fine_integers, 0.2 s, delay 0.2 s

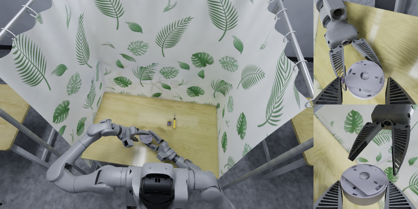R 359 79 90, 60 80 -4, 47 -32 82, 99. L 343 111 131, 21 -55 -81, -25 77 -59, 97. Camera -173 9 1381, 53 1 -85, 4 -100 1
35939,7870,8968,13149,18149,21578,9856,34344,11120,13134,-4630,28401,-9240,9743

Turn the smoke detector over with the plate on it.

36098,7568,9221,12050,18156,20907,6843,32426,12791,16498,-6188,28518,-9734,9870
